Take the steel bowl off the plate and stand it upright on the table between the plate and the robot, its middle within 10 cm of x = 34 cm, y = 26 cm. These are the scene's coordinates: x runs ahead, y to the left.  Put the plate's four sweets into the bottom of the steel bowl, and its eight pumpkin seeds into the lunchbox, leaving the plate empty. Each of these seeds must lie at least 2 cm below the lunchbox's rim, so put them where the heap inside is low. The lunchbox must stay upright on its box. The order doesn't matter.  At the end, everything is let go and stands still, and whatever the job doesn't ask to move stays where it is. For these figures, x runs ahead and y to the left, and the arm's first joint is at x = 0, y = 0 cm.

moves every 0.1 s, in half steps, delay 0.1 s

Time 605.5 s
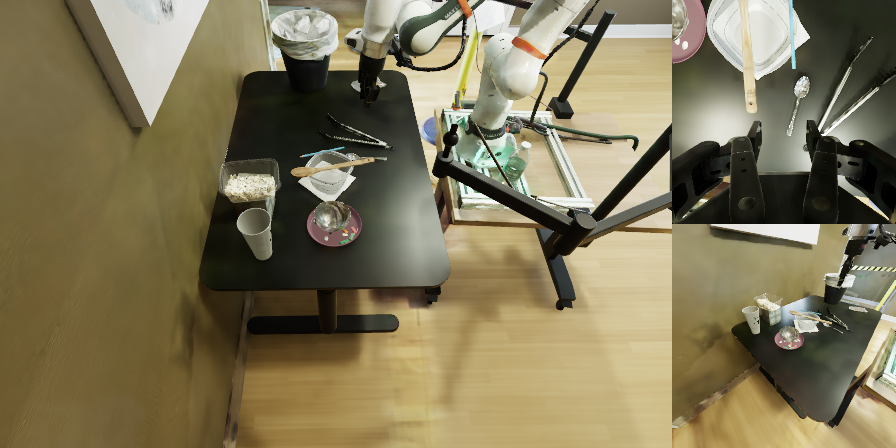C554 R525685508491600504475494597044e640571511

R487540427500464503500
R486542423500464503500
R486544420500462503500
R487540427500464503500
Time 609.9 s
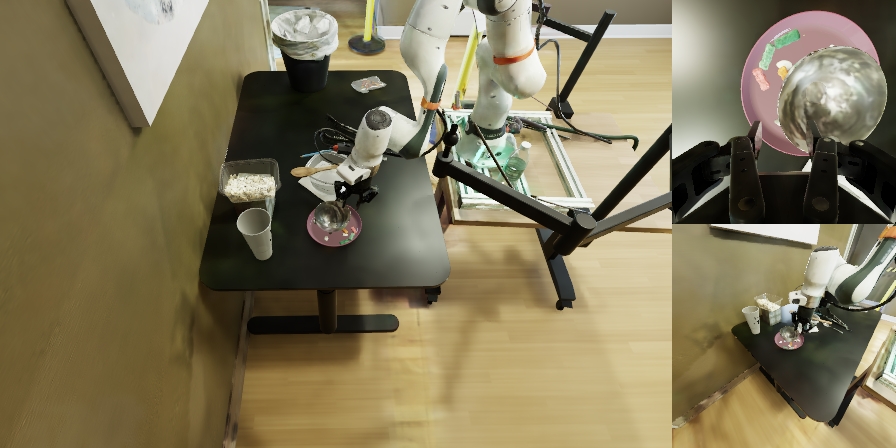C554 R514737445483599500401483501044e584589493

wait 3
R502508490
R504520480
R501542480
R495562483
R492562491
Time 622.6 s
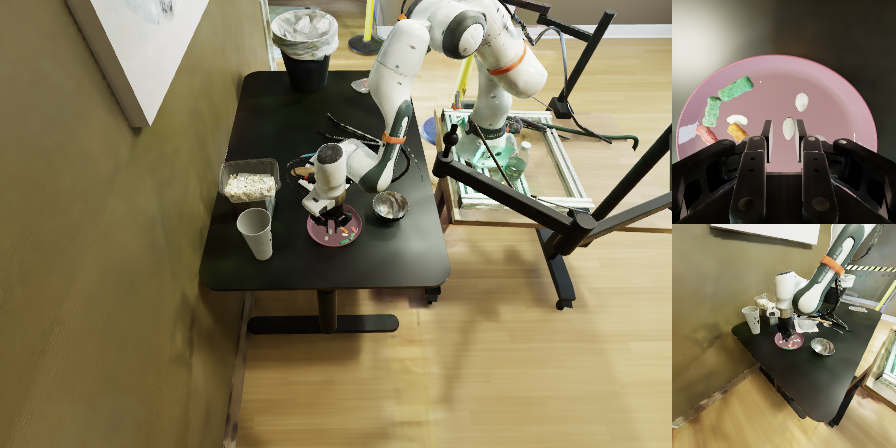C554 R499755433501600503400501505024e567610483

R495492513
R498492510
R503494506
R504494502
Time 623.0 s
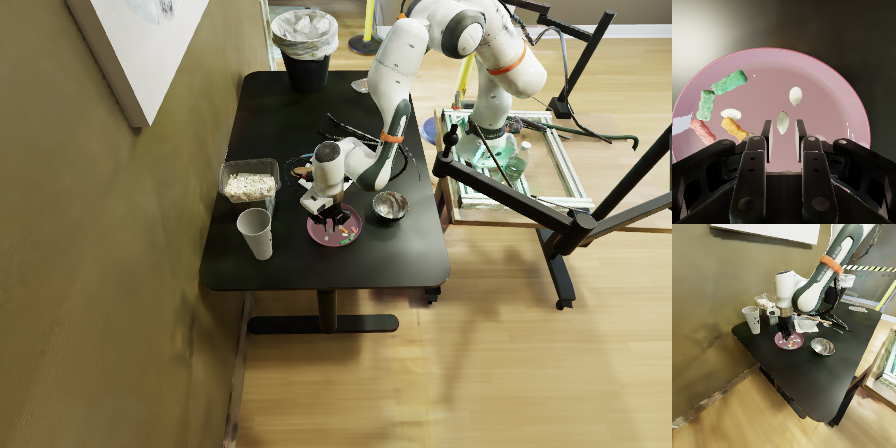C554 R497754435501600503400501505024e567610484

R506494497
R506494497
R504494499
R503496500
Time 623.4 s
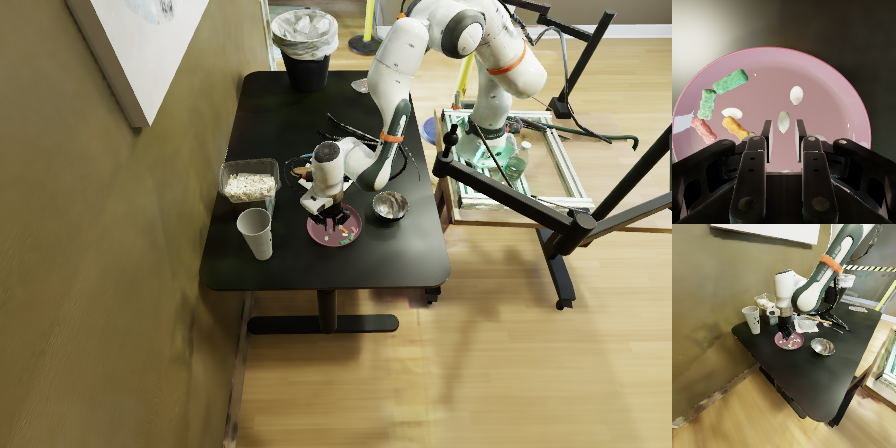C554 R498754435502600504400501504024e567610484

R501496501
hold
hold
hold
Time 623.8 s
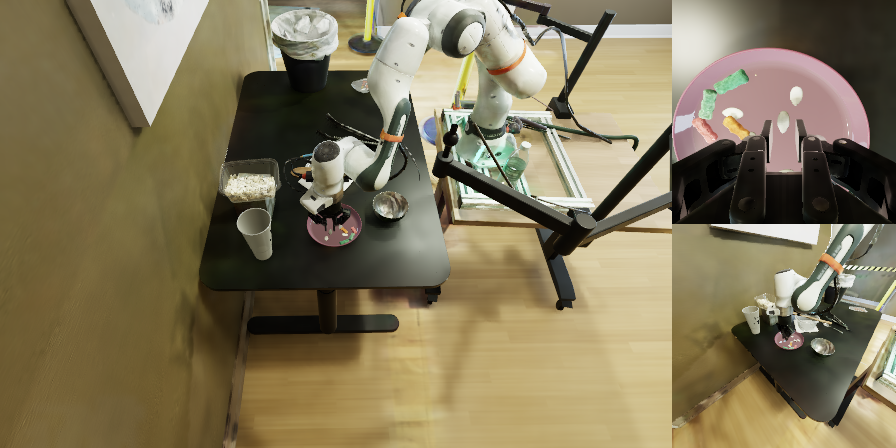C554 R498754435502600504400502504024e567610484

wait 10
R497504497
R496508496
R496512496
R496516496
R497520494
R497524494
R496526493
R496528493
R493528493
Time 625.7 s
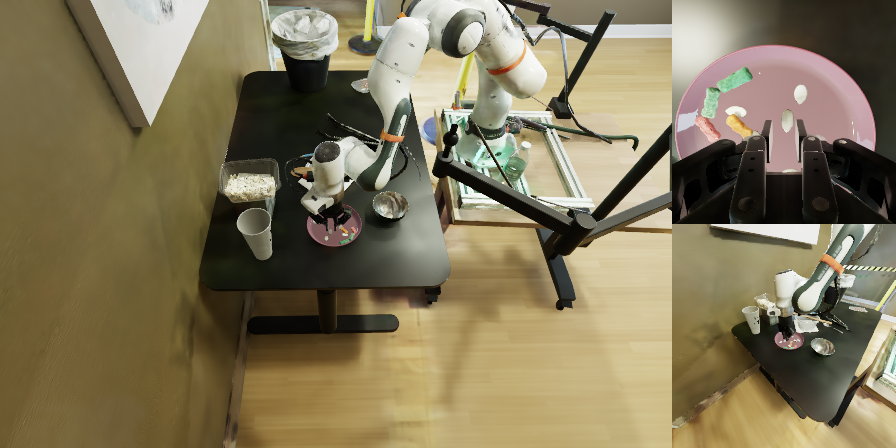C554 R499754435502600504400502504024e567610484

R492528491
R489528491
R489526491
R488524490
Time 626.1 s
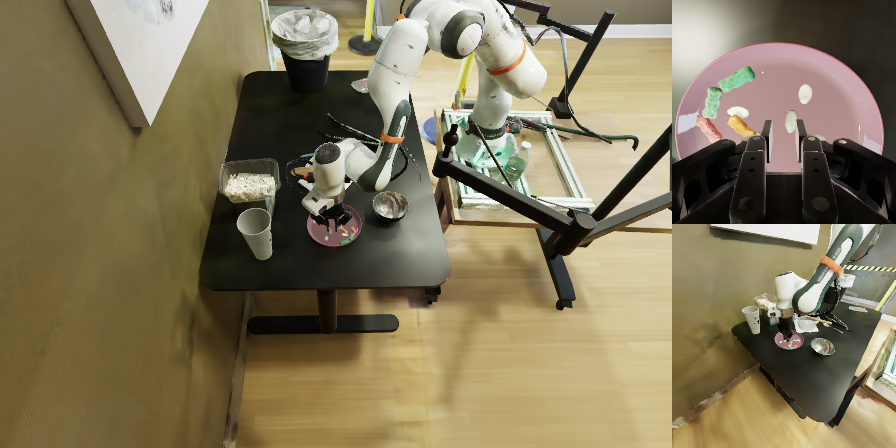C554 R499756435503600504400503504024e567610484

R486522491
R485520490
R485518490
R486518491
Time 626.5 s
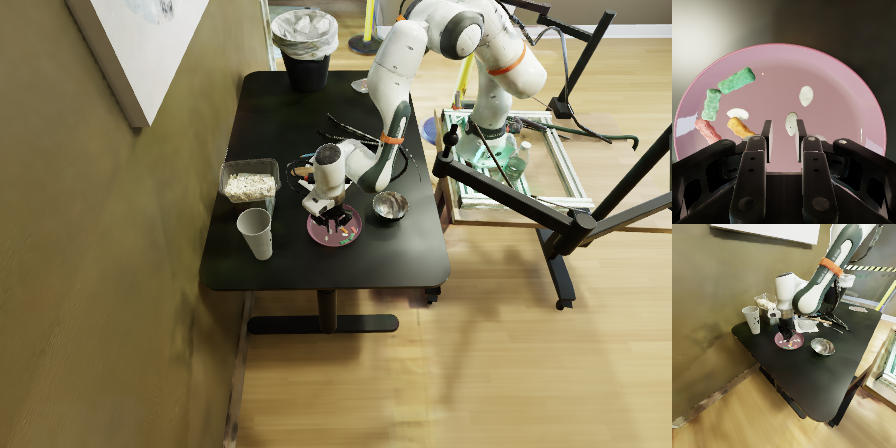C554 R499757435503600504400503504024e566611484

R486514494
R489510497
R493510498
R497510500
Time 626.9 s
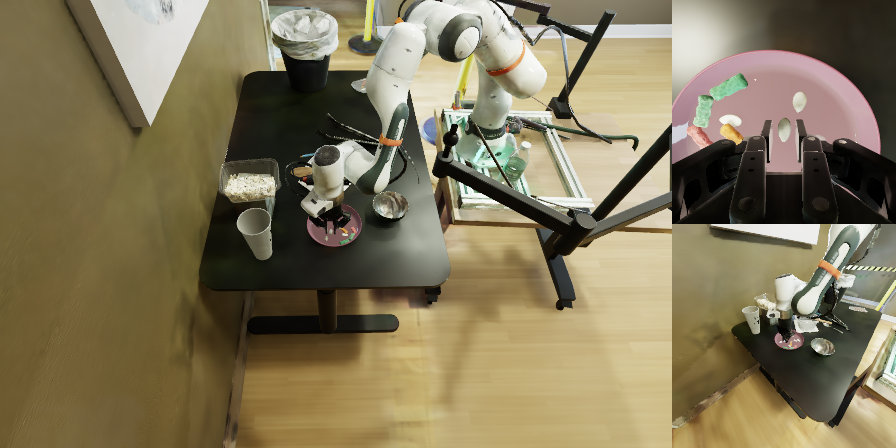C554 R498757434502600503400502505024e566612484

R501508501
R503508503
R503508503
R503508503
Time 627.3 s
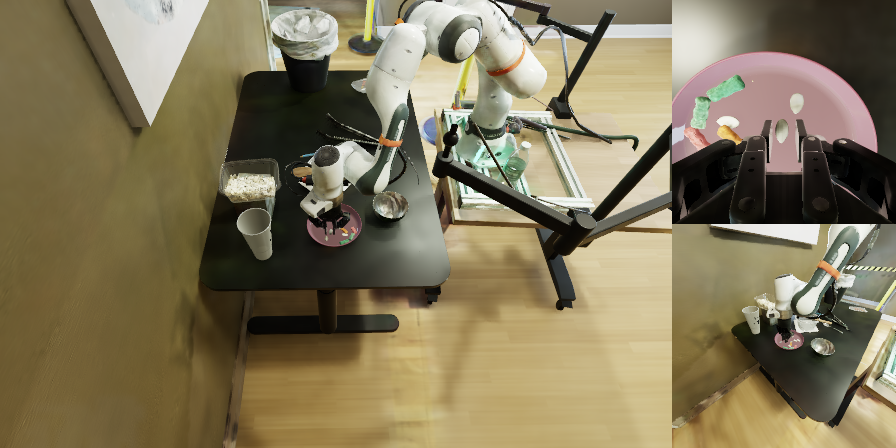C554 R497757434502600503400501505024e566613483

R503508503
R503508503
R503508503
R503508503
R503508503
R503508503501502499475
R503510503501502499475
R503510503501500499479
R503508506501500499489
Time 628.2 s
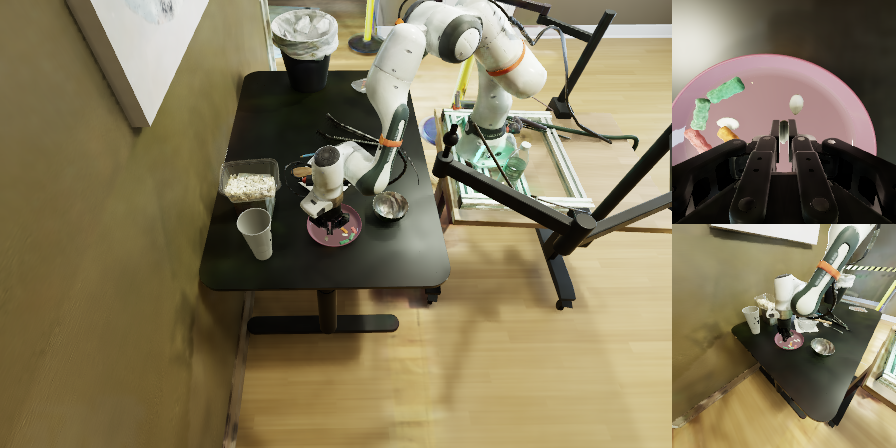C554 R497757433501600503400501505010e566613483

R503508506501500499489
R503508506501500499489
R503508506
R503508506
R503508506
R503508506
R503508506
R503508506
R503508506
R503508506
R503508506
R503496506
R503484506
R503452506
R503418506
R494378511500500500490
R489344518500500500490
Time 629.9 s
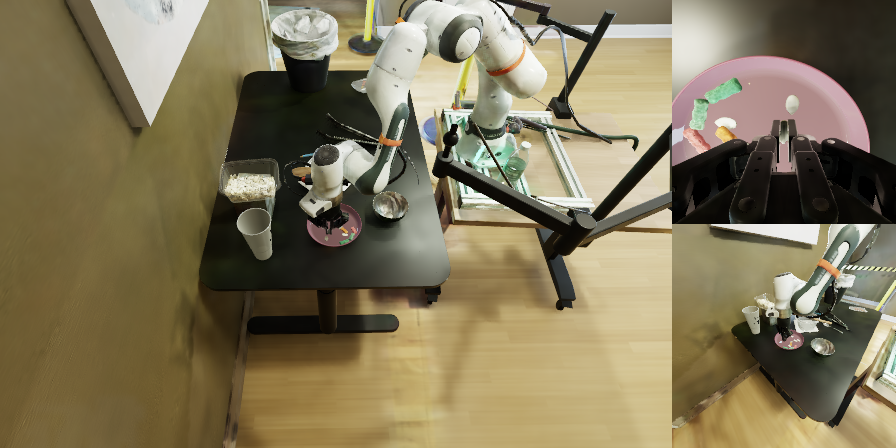C554 R495753433500600503400500505010e567610484

R475324529499500501490
R489360529
R483366538497498500490
R475368540496498501490
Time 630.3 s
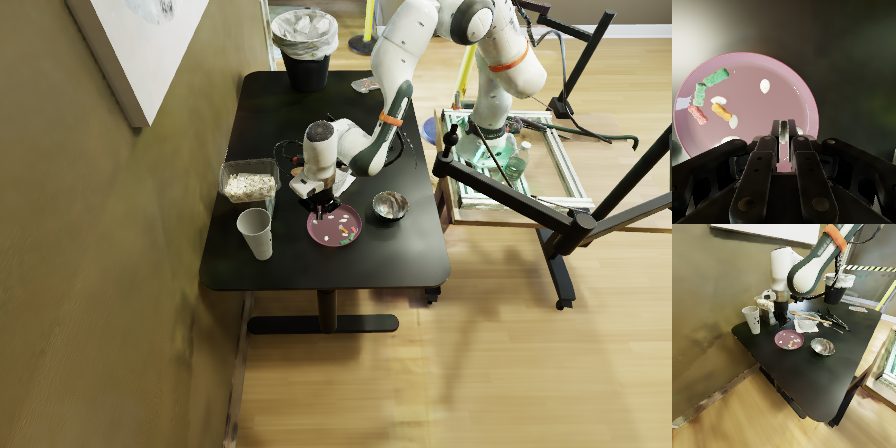C554 R489736435496600503400496506010e572602487

R465358544494498503490
R452348548494496503490
R443342548494496503490
R430356551494496503490
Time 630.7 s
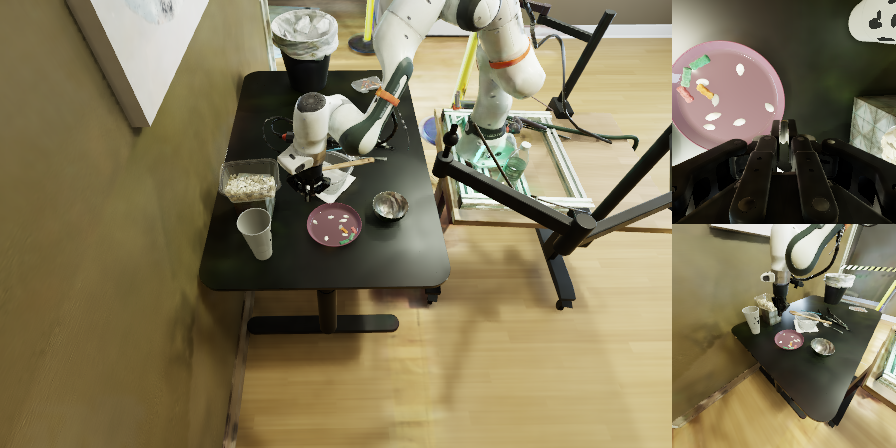C554 R479719440492600501401492508010e575597491

R419374554494496503490
R419412551494494503490
R422442545494494500490
R424466541494494500490
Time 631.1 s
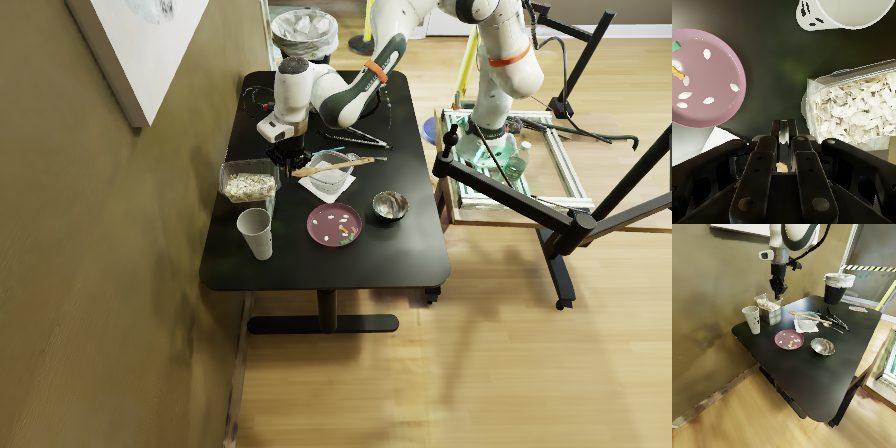C554 R463701450486599500401486508010e575596496

R442482526494496497490
R441502522493496498490
R440516521493496498490
R434522523494494500490
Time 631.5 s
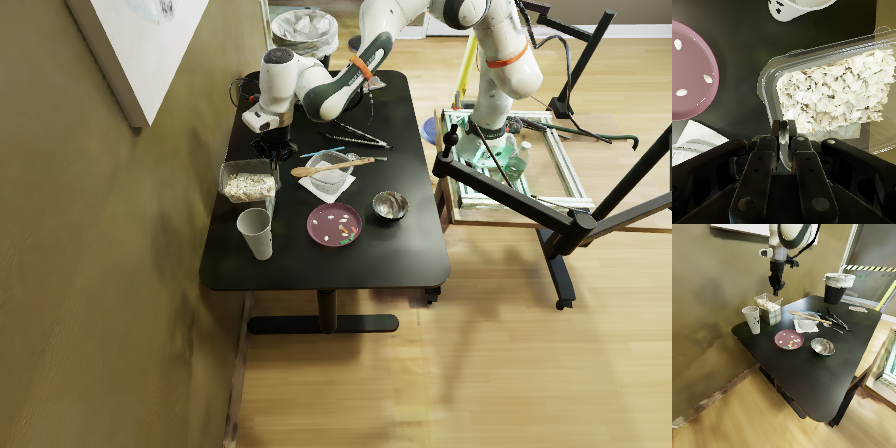C554 R454702454484599498402484508010e570600497

R443516518494494500490
R456520511494496500490
R467520503493496501490
R476520498494496503490
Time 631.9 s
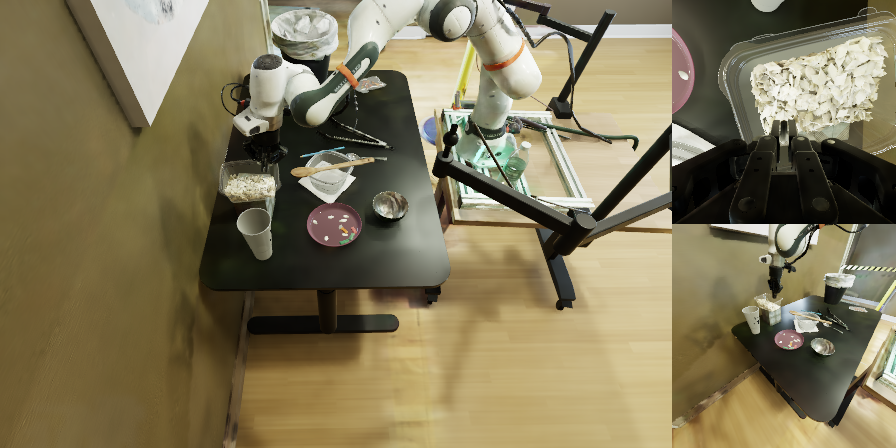C554 R447708457484599498402484508010e565607497

R482516498494494503490
R484510501494494503490
R489496502496496501490
R491492503496496501490
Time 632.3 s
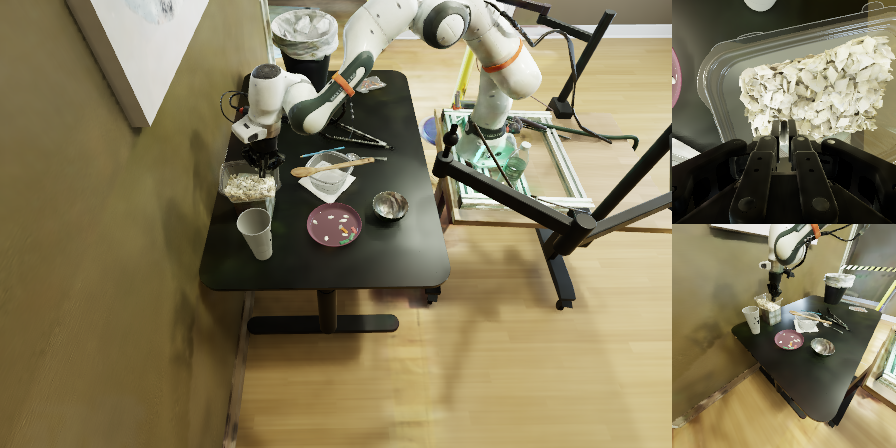C554 R444714457483598497402483508010e562611497

R491490503496496501490
R493494501496496501490
R493496501496496501490
R494498503496496501490
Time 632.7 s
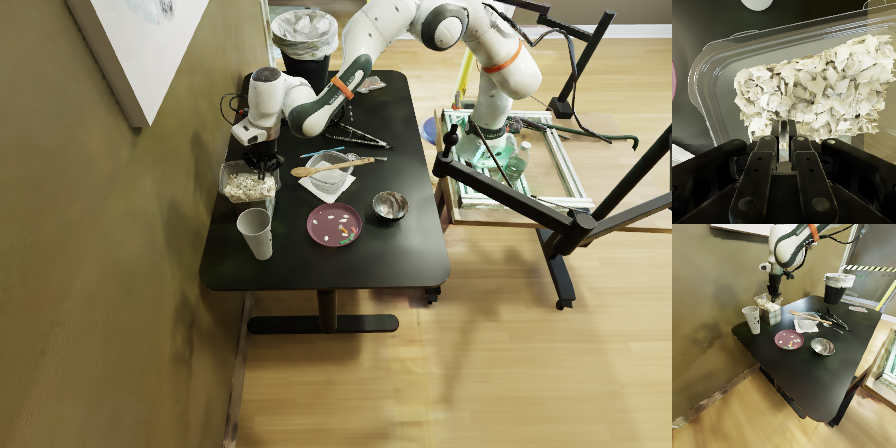C554 R443716456482598496402482508010e561612497

R494492503
R496486504
R496482504
R497478503
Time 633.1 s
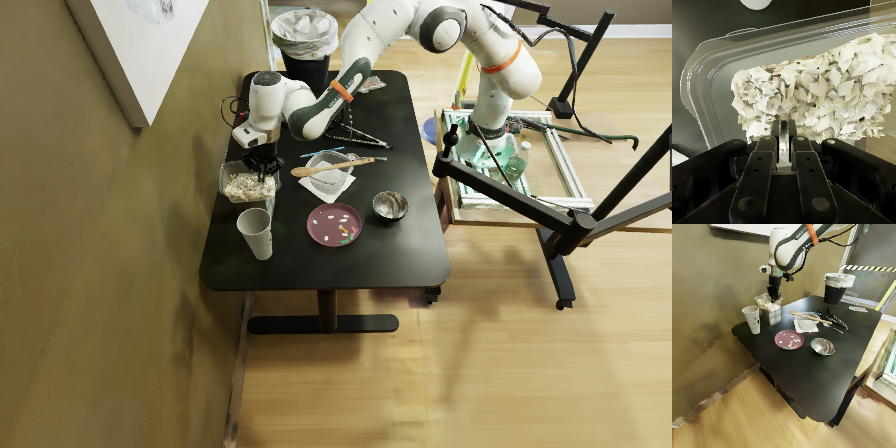C554 R443718456482598496402482509010e561613497

R497478503
R497478503
R500480503
R504484502
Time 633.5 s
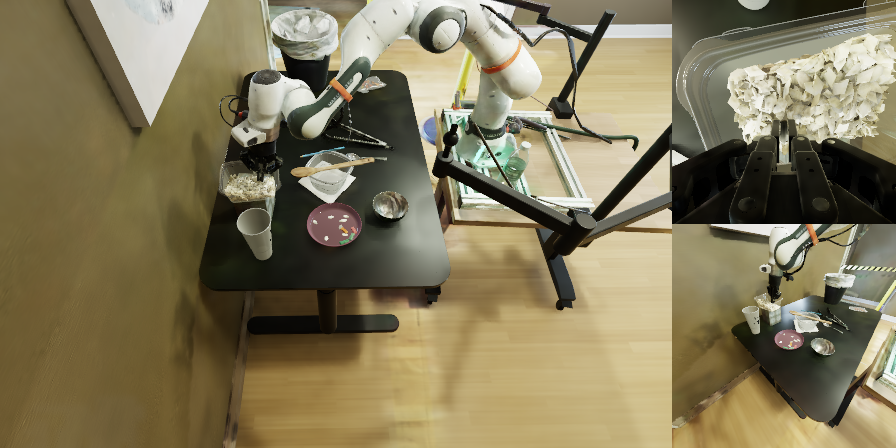C554 R442717457481598495402481508010e561613497

R507488499
R509492497
R511494498
R511498500
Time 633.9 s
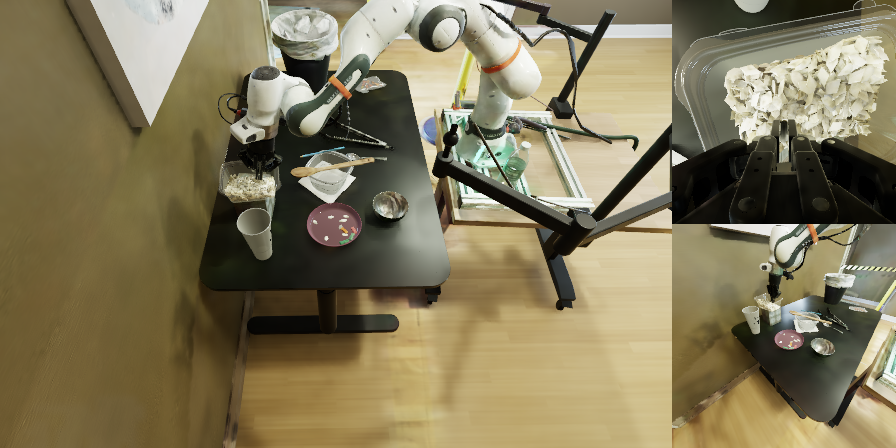C554 R441715457480598494402481507010e561613498

R511500503
R510502505
R508502503
R506502503
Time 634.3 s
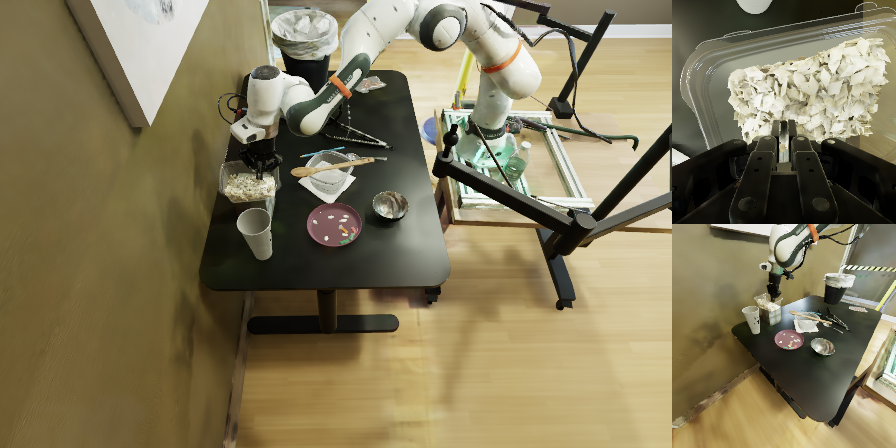C554 R442715456481598494402482507010e561613498

R504500502
hold
hold
hold
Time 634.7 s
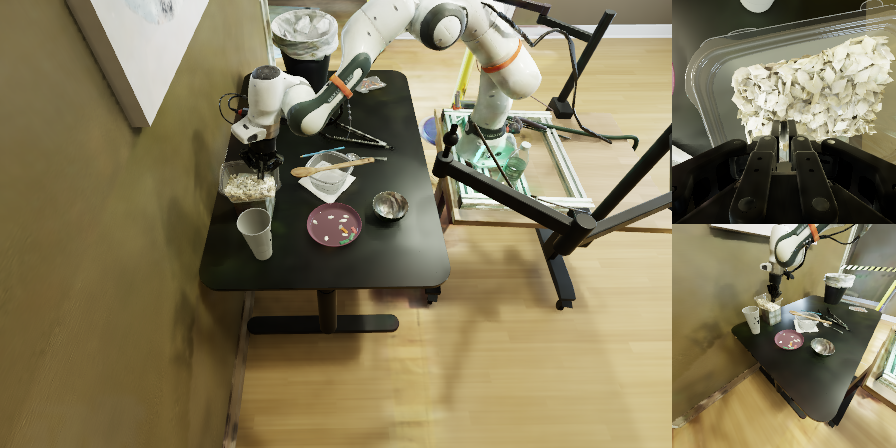C554 R443715457482598494402482507010e561612498

hold
hold
R497500500501500501514
R497500500501500501514
R504476502501500499514
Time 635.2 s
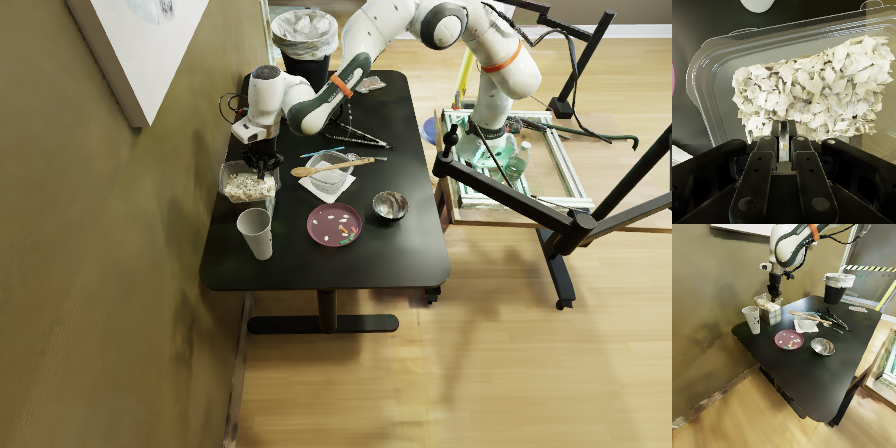C554 R443715457482598494402482507014e562612498

R510452502503500497505
R533420494503500494500
R553400483504500493500
R573416470503500492500
